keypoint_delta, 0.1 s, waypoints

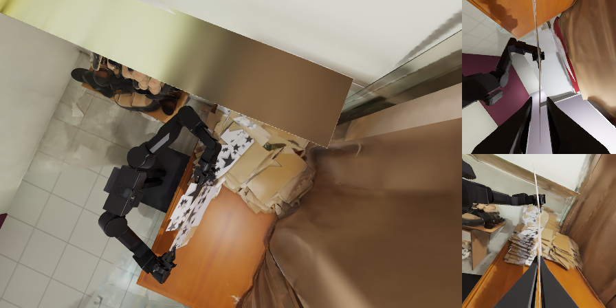R -325 1265 -455, 47 -4 88, 83 -33 -45, 3. L -174 1162 -86, -38 20 -90, 79 -44 -43, 23. Camera 1629, 0 100 7, 100 0 0

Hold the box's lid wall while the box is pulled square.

R500500500503499498496502502 L498502488491505504501499500
